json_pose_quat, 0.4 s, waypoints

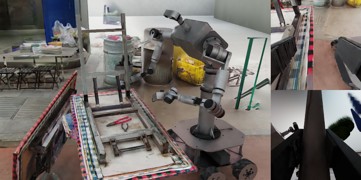R 332 -371 927, 3 54 84, 100 -5 0, 31. L 226 52 701, -5 -85 -53, -99 11 -7, 72. Camera 1001 1674 1430, -32 -88 -34, -94 35 0
{"right": {"position": [0.332, -0.371, 0.927], "rotation": [0.663, -0.203, -0.193, -0.695], "gripper": 0.031}, "left": {"position": [0.226, 0.052, 0.701], "rotation": [0.340, 0.570, -0.661, 0.349], "gripper": 0.072}}

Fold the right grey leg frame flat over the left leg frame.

{"right": {"position": [0.334, -0.341, 0.931], "rotation": [0.648, -0.245, -0.234, -0.682], "gripper": 0.000}}
